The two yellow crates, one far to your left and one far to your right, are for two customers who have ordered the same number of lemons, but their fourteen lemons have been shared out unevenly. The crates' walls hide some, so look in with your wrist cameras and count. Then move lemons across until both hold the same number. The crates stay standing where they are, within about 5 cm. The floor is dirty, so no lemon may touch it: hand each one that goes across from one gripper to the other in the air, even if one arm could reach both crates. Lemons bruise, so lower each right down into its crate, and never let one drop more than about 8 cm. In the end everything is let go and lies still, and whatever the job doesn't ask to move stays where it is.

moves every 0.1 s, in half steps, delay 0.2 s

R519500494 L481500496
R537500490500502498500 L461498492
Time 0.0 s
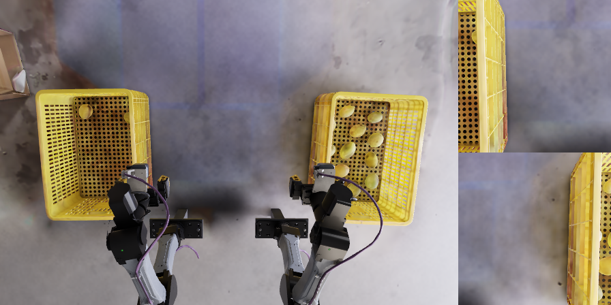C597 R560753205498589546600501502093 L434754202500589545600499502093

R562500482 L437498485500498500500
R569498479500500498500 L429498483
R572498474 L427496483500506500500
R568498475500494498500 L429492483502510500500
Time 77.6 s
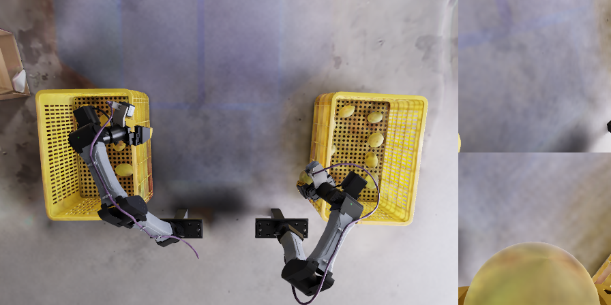C597 R563804195454585527578524558058 L425799237564575517576440477083

R400478557538484524500 L586472463488504482500
R397476553539482526500 L586470465488506484500
R397472553539482526500 L585470467488506484500
R397468553539482528500 L581470468489506486500
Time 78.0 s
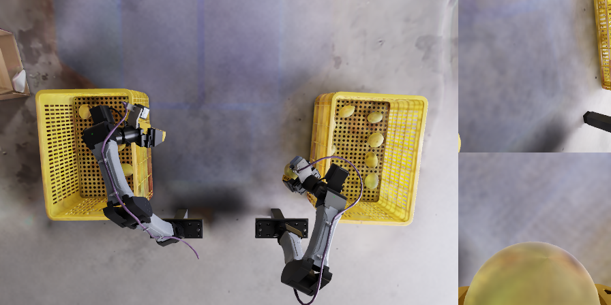C597 R549808200445579529569523568058 L438800233571570509570432479083

R397466551539480530500 L583472467487506487500
R394464550537480531500 L583472466487506487500
R394464548538478533500 L583470467489506486500
R391466546534476534500 L581470468489506486500
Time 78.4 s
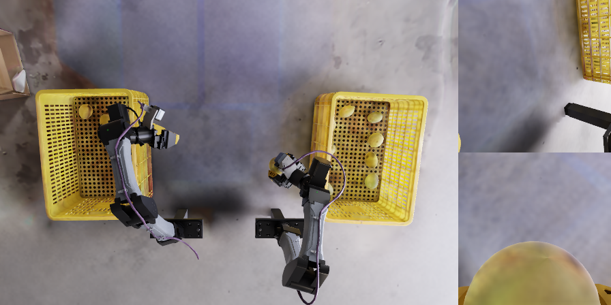C597 R536809205437571531560520578058 L450800230575566500565426480083

R391466544532476534500 L579468470489504488500
R391462544534476534500 L579470470489504488500
R388458541534474534500 L580470472489504488500
R390454540534474535500 L578470475492504490500
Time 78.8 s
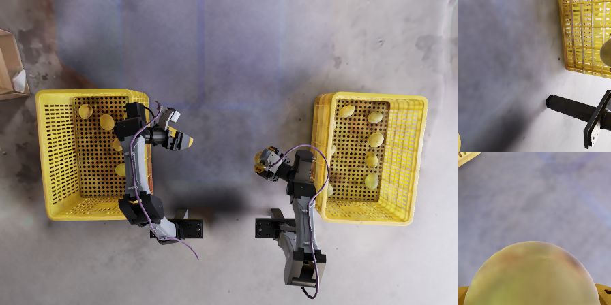C597 R522811210428562530549516586058 L462801227578561490559421483083

R396452537534474534500 L573470476492504490500
R418450528529480530500 L553472480494502491500
R427446522527482529500 L545470482496500493500
R432448517524482527500 L537474482496498493500
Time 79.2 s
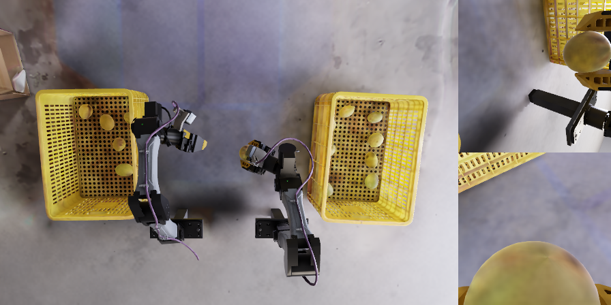C597 R509812215420553528539511591058 L474800224580557483555418485083

R433452513522480526500 L537474482497498495500
R439454509522480524500 L535474482499500494500
R447450510521482522500 L530470485
R451446509521484522500 L526470486501500496500
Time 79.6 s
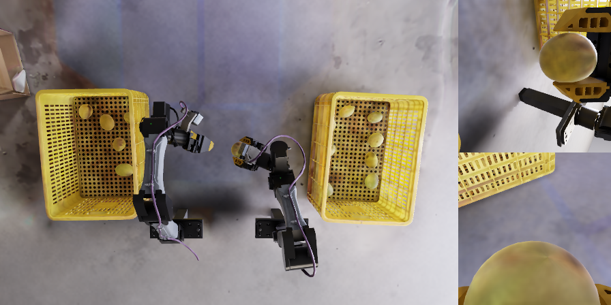C597 R502813217416547527534508594058 L479801223581555480553416488083

R453446508519484520500 L521470485
R455446508519484520500 L521470485501500496500
R454448506518484518500 L519470486
R455446508519484520500 L519472486
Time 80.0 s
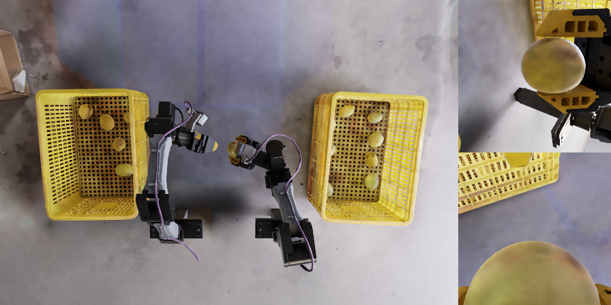C597 R499813218415545526532507594058 L482801223582554479553416489083

R459444509518484518500 L515472486
R467444507516486517500 L512472487
R471442506516488517500 L508470488
R471440508516488517500 L506470489
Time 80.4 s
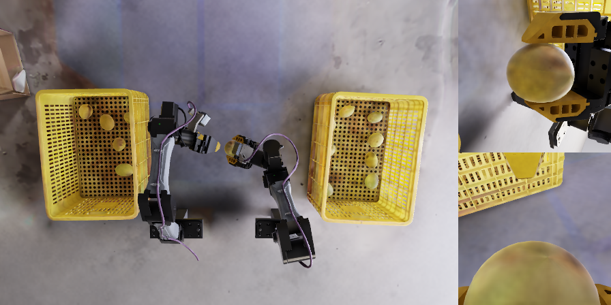C597 R497813218414544525531506595058 L484801222582554479553416489083

R471440506516488517500 L505470487
R471442506516488517500 L504474491
R475446506516488515500 L503484493
R482458504512492510500 L501496496
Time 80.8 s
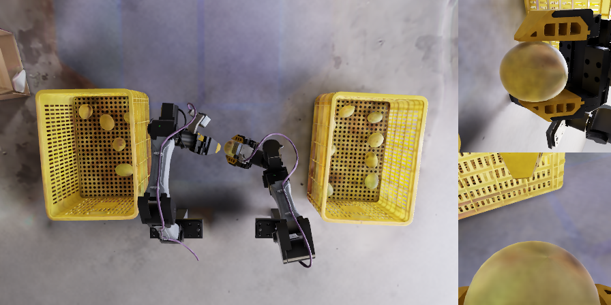C597 R495811218412541524529505596058 L484797221582553480552415487083

R492472502508496507500 L501504496
R496482501505498503500
R500488500
R500492500
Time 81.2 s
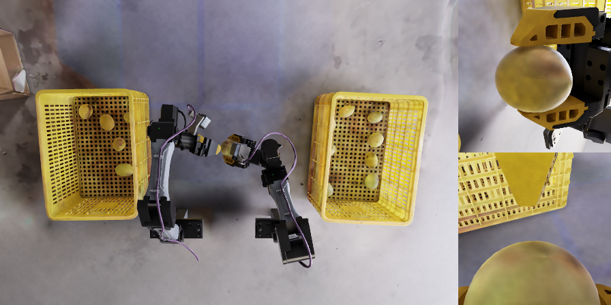C597 R493807219409536523525503597058 L484797221583553480552415488083

R500496502
hold
hold
R502504500
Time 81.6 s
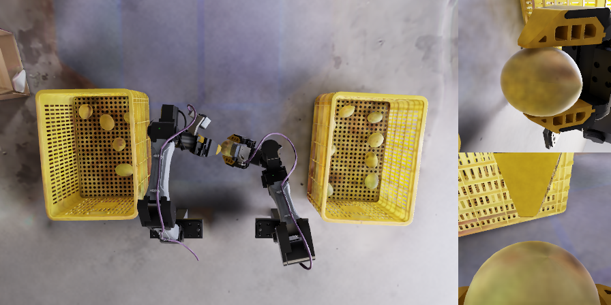C597 R493806219409535523525502597058 L484797221582553480552415488083

R502504500
R502504500
R502504500
R502504500
hold
hold
R502504500
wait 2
L522516499495500487500
L542528497493500477500
L540530497493500479500
L543534499495500485500
L539536502496498491500
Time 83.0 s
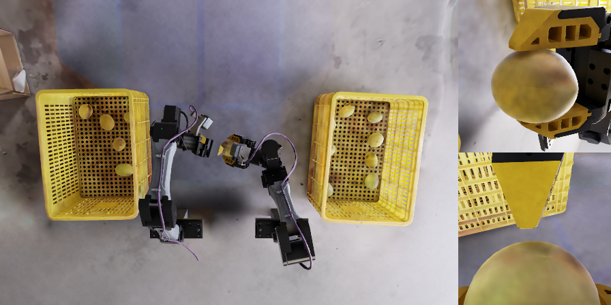C597 R493806219409535523525502597058 L489798219586547479546412488083

L539538500495498495500
L535534501
L524524507
L516518509
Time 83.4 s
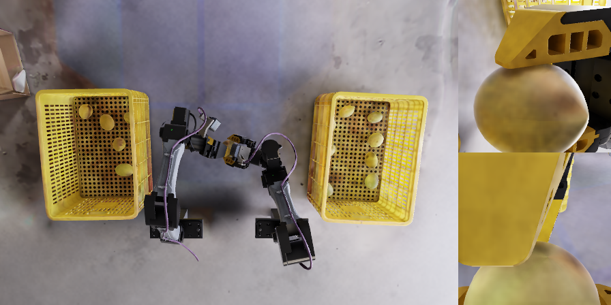C597 R493806219409535523525502597058 L495802217587544477543410490083

L514514507
L515516503
L519514502
L515508505
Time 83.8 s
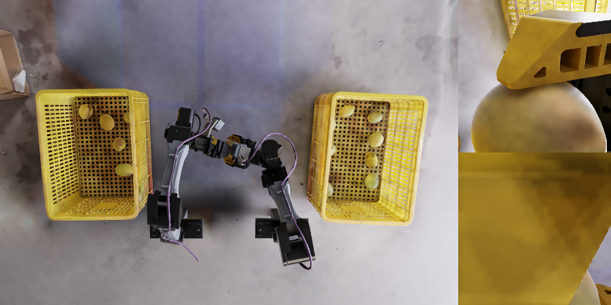C597 R493806219409535523525502597058 L497804217587544478543410491083

L511504506
L508504507
L505502505
L503500505
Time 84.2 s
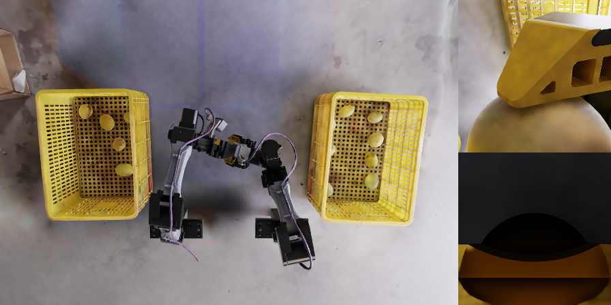C597 R493806219409535523525502597058 L499805217587544478543410491083

L503498503502500498494
L503498503502500498494
L503498503502500498489
L503500503502500500489
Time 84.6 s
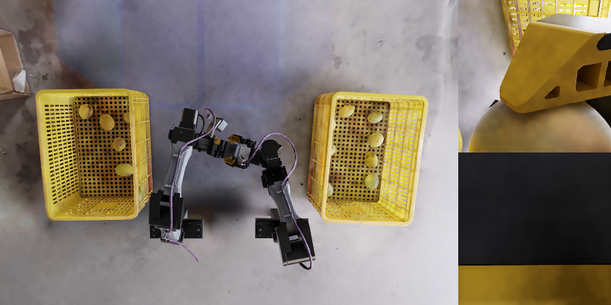C597 R493806219409535523525502597058 L499806217587544478543410491076

L501500504502500500489
L500500502502500500489
L502498502502500498489
L502498502502500498489
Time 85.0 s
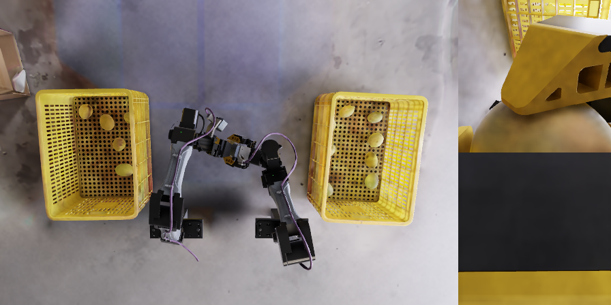C597 R493806219409535523525502597058 L499806218587544478543410491066

L502498502502500498494
L502498502502500498494
R502500500500500500522 L502498502502500498494
R504500499500500500522 L502498502502500498504
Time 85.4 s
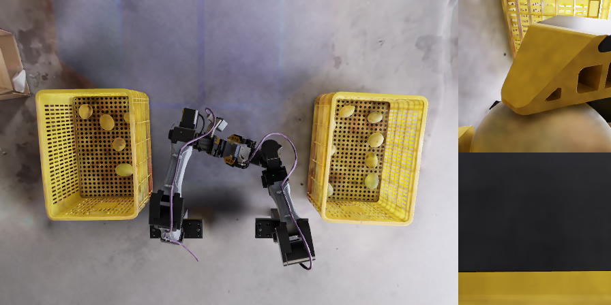C597 R493806219409535523525502597062 L500806218587544478543410491066

R504500499500500500514
hold
L497500497
L497500497
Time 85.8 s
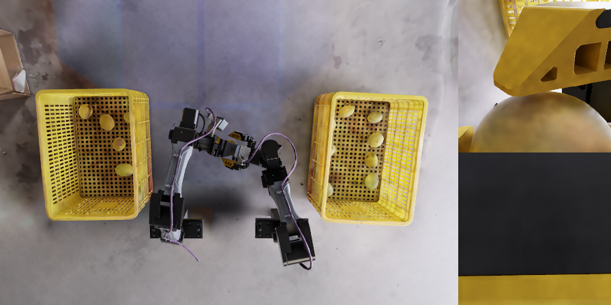C597 R493806219409535523525501597079 L500806218588543479542410490066

L497500497
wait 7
R509498496 L490494500
R519492494 L480490504
R547486492494508501500 L457480507501498504500
R571484488486514501500 L434472515504494507500
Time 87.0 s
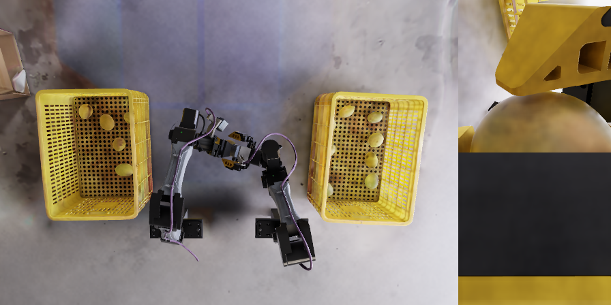C597 R494805218409535523525501597079 L500805217587543478542410491066

R582488484480518500500 L422466519505494511500
R585498477473520500500 L414468511506494519500
R584508473467522501500 L412470501508494525500
R580514472466522501500 L414472492506494529500
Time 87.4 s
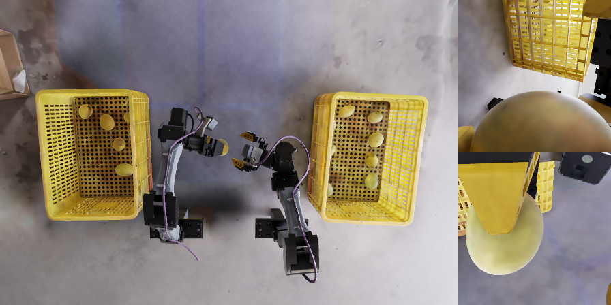C597 R506798220412535531535503594079 L489802219588544482544410495066

R580514474464524504500 L410470489509494531500
R578512475464526504500 L406476484507492531500
R575508477466524505500 L410482483505492532500
R573504480468524505500 L407486479501492533500
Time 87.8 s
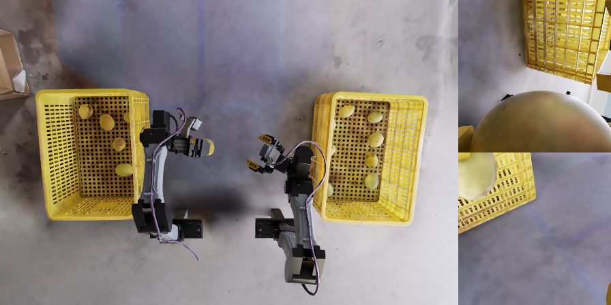C597 R521797218417539540548515586079 L476798219584553490553415497066

R575500486470524504500 L406490473499492533500
R572494490473524506500 L410492471499494531500
R572494490475524506500 L406492472499492533500
R571496488473524506500 L405492470499492533500
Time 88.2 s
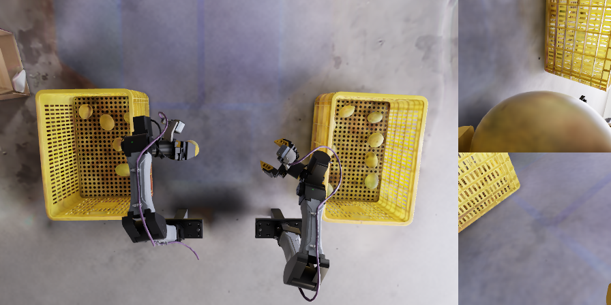C597 R534797217423543547560527575079 L462795218578562497562422501066

R569498489473524506500 L410492471499494533500
R570500491472524504500 L407492469499494533500
R572508490468526505500 L403492470499492533500
R570514491468524505500 L406490472499492533500
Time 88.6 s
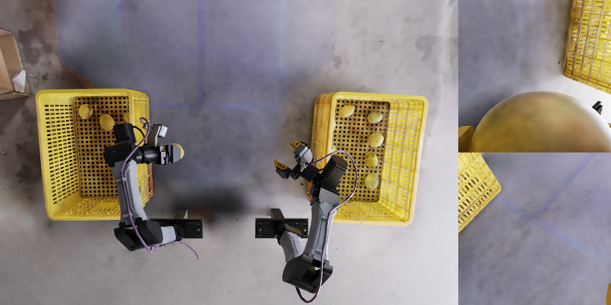C597 R546794217429545554569534563079 L449794215571570502570429506066

R572522490464526506500 L402490472499492533500
R573526488462526506500 L400488473499492535500
R569526489462526506500 L403488476499494535500
R571526488460526507500 L400488475499494535500
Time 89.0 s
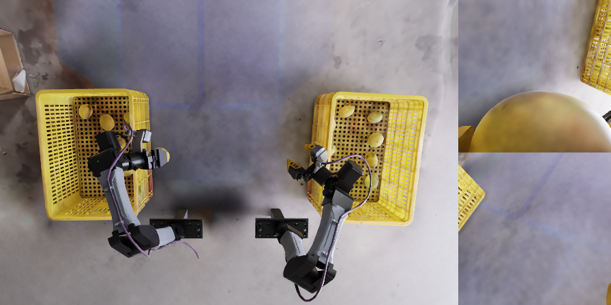C597 R558793217436550558577541549079 L436794211563577507576436513066

R571528487459526507500 L398490473498494535500
R571528487459526509500 L402492472497492533500
R570528485459528509500 L399496471495492534500
R568528483457530511500 L397502471493492534500
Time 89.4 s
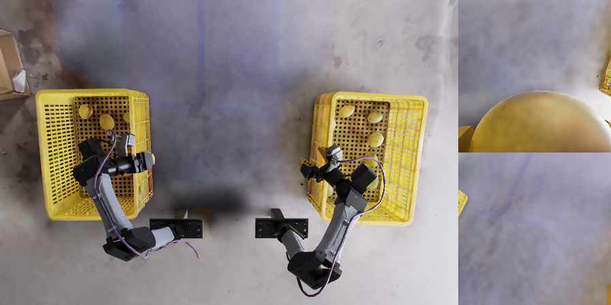C597 R570793217444556560582546534079 L422794208554583511581445519066

R564528484457528511500 L400504473493492534500
R566528483456530514500 L398514473491492533500
R566530483456530514500 L394524474489492533500
R564530482456530514500 L395530478489492533500
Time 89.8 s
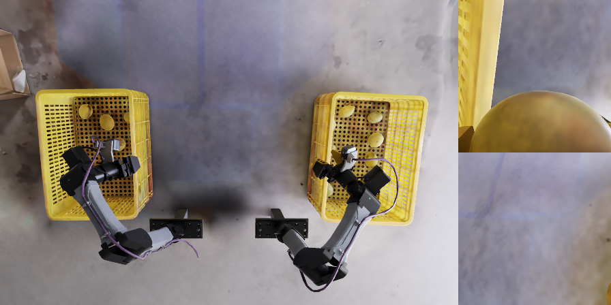C597 R582793216452564560585550515079 L409794203544589513585454527066

R561534480456530514500 L391546481487492534500
R561536480456532514500 L390560483486492532500
R559538479456530514500 L392564485486492532500
R559542479456532514500 L394570484485490534500
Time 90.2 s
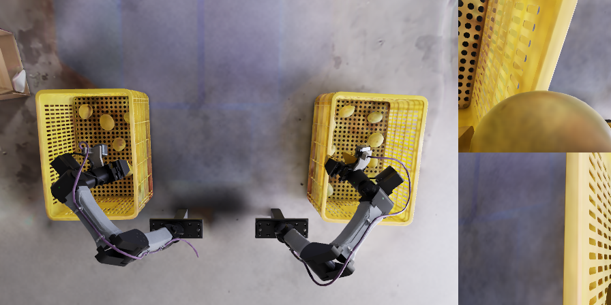C597 R591794216457570557585553499079 L400798200537592512586462533066

R559548479456532514500 L398576483485490534500
R555552478456532514500 L406580482485488532500
R554560476456532514500 L411592477482486529500
R552566474456532514500 L410596475480484529500
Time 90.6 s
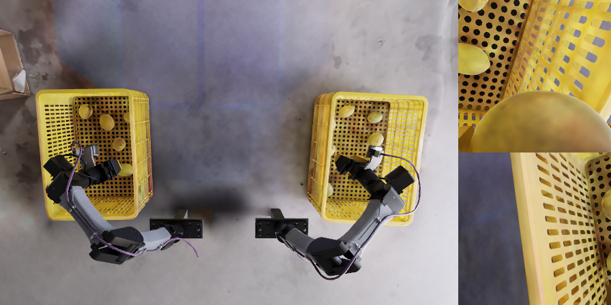C597 R601796215463576553582553481079 L389805198527596511588471538066

R547566473456532514500 L413594478480484531500
R542576475456532514500 L413594478480484531500
R537582473456532514500 L413596476481482533500
R533584474458532513500 L413592476483482532500
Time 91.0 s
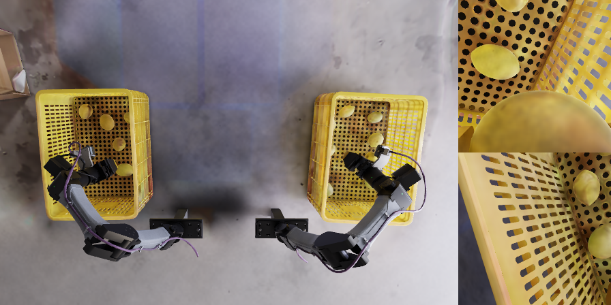C597 R608802214467582546577552463079 L382817195520598507587479545066

R525592476457532511500 L414596474483482532500
R520596479457532509500 L413596476483482532500
R517596484460530507500 L415592478483482532500
R505606487460530507500 L417596475481480533500
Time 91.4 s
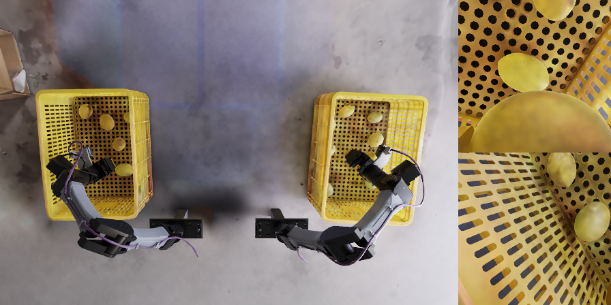C597 R611811211468587537568549445079 L375829193512599504585487551066

R491614486459532507500 L418596473481480535500
R479616486459530507500 L422594472481480533500
R472620486459530509500 L424596472481480535500
R476618485459530507500 L427594473481480535500
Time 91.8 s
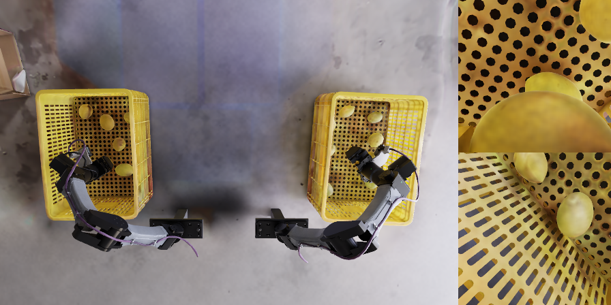C597 R611822211470591529559542431079 L368842191505600500582496557066

R478614482460530507500 L431590474481480535500
R484592481466522505500 L440568476482484531500
R486582481470520504500 L448560479485486526500
R489576480472518504500 L455554481487490523500
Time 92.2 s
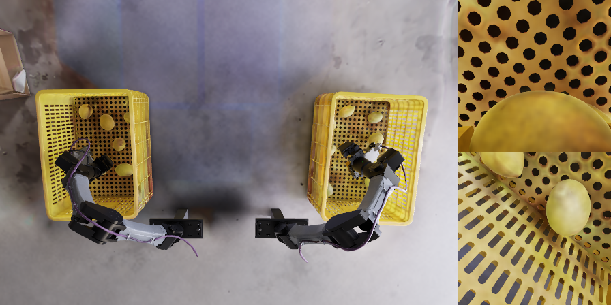C597 R608834211469593520548534419079 L363854190497600495579505562066

R489576480472516504500 L461554480488490521500
R487574478474514504500 L465552479488492519500
R487568480476512503500 L465546481488492519500
R488560482478510503500 L467542481487492517500
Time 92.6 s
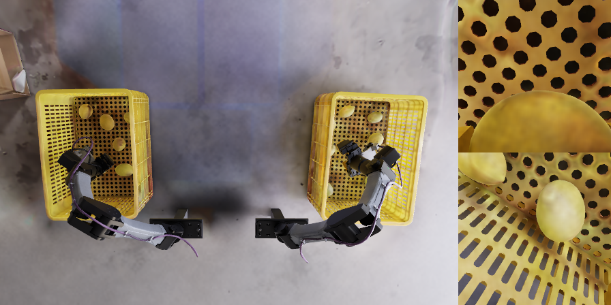C597 R608839210469594517542530414079 L362859190495600495578507562066

R486558481478510503500 L469540478487492517500
R485558479477508505500 L469538480487492517500
R486558481479508505500 L467536481489492517500
R487556480479508505500 L467534481487492517500
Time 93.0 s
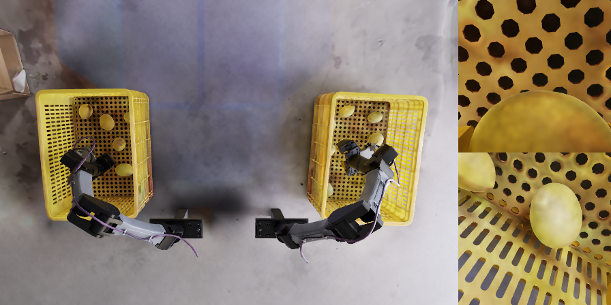C597 R608841210470594516539528412079 L362862190495600495578507563066

R490546482480506502500 L469530480487492517500
R493540485484504500500 L467524481489492517500
R493536485485502499500 L467520481489494517500
R491536486485502499500 L467518481489494517500
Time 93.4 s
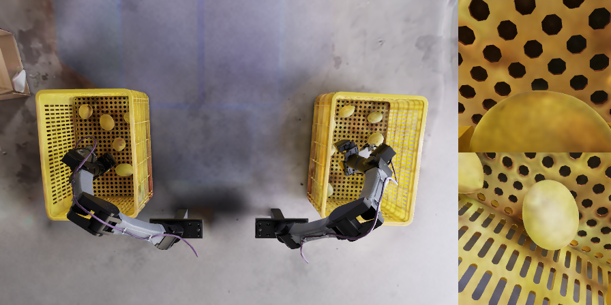C597 R608844210468594514536526410079 L362864190495600495577507563066

R491536486484502501500 L469518480487494517500
R491532486486500501500 L469518480487494515500
R493522487490500502500 L473516481488494513500
R501506494 L476508485490494512500
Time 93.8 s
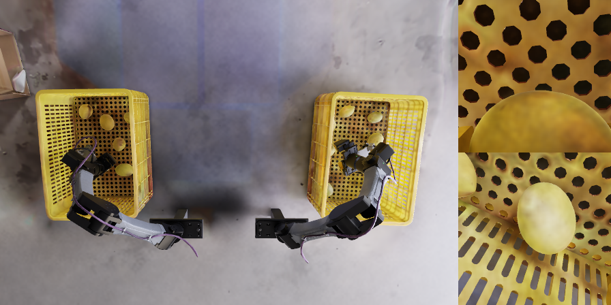C597 R606848208468594510535521409079 L361866189493599493577510564066

L478498493494496511500
L482494500498498509500
L488494503
L495494503
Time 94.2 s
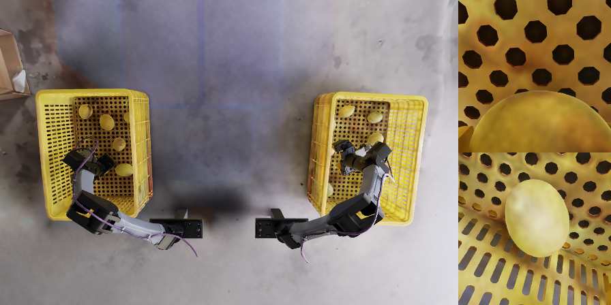C597 R606849208468594508535520409079 L359868187489599489575515565066

L497496503
hold
hold
hold
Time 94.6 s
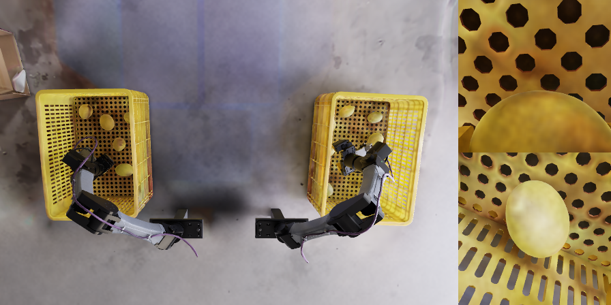C597 R607848208468594509536520409079 L358867187488599489574516565066

hold
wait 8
R490528502 L502498502500502498525
R481556506500496500500 L502498502500502498525
R483556506 L504500501500500498515
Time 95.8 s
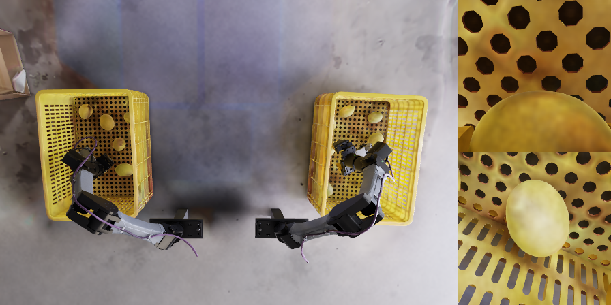C597 R606848208468594508535520409079 L358867187487599489574516565075

R481574508 L508502498
R484582510 L507502496
R484594510503500495500 L508502498
R483586508 L506502499
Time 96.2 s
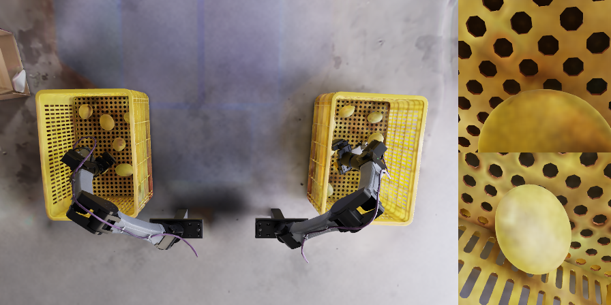C597 R604857208467594506537519409079 L357867187487599489574516565089

R486570509503502495500 L504502499
R494544511505502495500 L504502499
R498530511507502494500 L504502499
R497520507505502495494 L504502499
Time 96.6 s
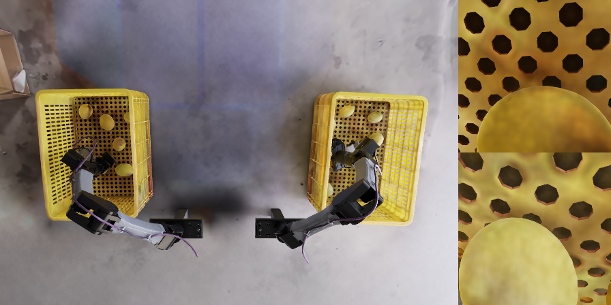C597 R602868208466594506537519409079 L357867187488599489574516565089

R495516505503502495494 L504502499
R492516502502502498489
R490516500502500498489
R490516500502500498489
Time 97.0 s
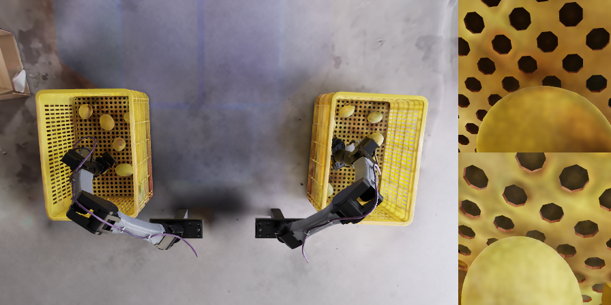C597 R603868209468594507537519409070 L357867187488599489574516565089

R492512500502500500489
R497508503502500500489
R498506500500502500489
R500504498500502500489
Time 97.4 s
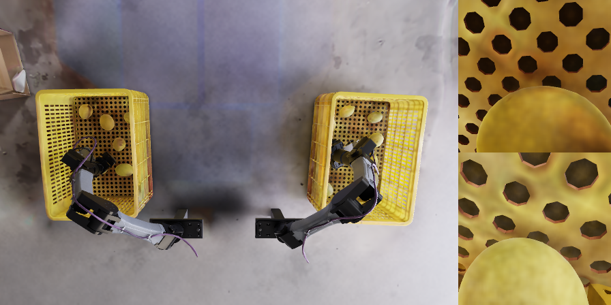C597 R602869209468595508537520409055 L358867187488599489574516565089

R500504498500500500494
R500504498500500500494
R502492498500500500494 L500490502
R503480497500500500504 L500480502
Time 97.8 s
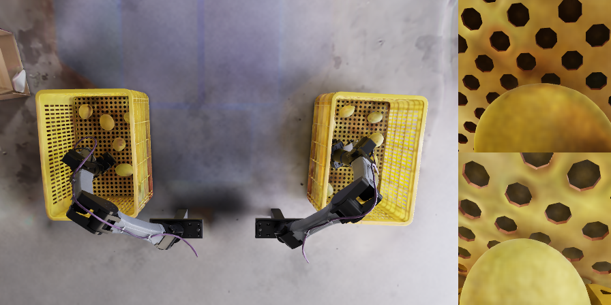C597 R602869209468595508537520409054 L358867187488599489574516565089

R511436495506494499500 L503440505
R518392496512488497500 L506400507502502500500
R524352499524476497500 L514366517508506490500
R533324509536466494500 L520352526513512483500
